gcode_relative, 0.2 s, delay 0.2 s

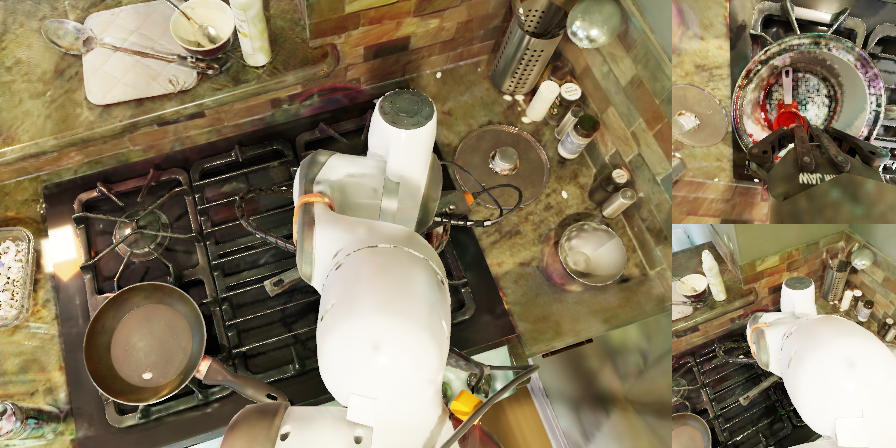R 481 -217 109, -1 0 -100, -17 99 0, 7. Camera 145 -30 1041, 35 -10 -93, -27 -96 0

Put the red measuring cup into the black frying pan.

G91 G1 X2.1 Y0.7 Z24.6 A0.0 B0.0 C0.0 S0.0
